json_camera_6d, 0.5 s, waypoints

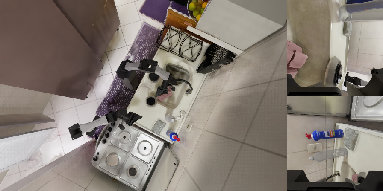R -30 169 1182, 84 39 38, -38 -6 92, 46. L 117 -5 1362, -30 92 27, -13 24 -96, 58. Camera 1466, 0 -10 -99
{"right": {"position": [-0.030, 0.169, 1.182], "rotation": [-0.378, 0.921, -0.096, -0.382, -0.060, 0.922], "gripper": 0.046}, "left": {"position": [0.117, -0.005, 1.362], "rotation": [0.946, 0.321, -0.052, -0.133, 0.237, -0.962], "gripper": 0.058}}

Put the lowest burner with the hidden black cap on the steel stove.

{"right": {"position": [-0.030, 0.169, 1.182], "rotation": [-0.378, 0.921, -0.096, -0.382, -0.060, 0.922], "gripper": 0.049}, "left": {"position": [0.113, 0.017, 1.382], "rotation": [0.939, 0.339, -0.060, -0.158, 0.267, -0.951], "gripper": 0.059}}
